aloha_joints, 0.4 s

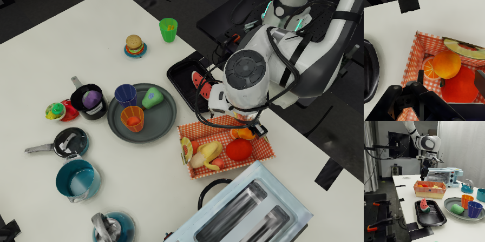R joints 37 23 -17 -116 18 122 21, 478 214 149, -30 5 -95, 21 98 -2, 70. Camera 849 324 811, -31 -34 -89, -73 68 0
[0.638, 0.406, -0.293, -2.026, 0.316, 2.128, 0.362, 0.80]

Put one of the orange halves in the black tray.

[0.620, 0.433, -0.276, -2.002, 0.338, 2.138, 0.336, 0.79]
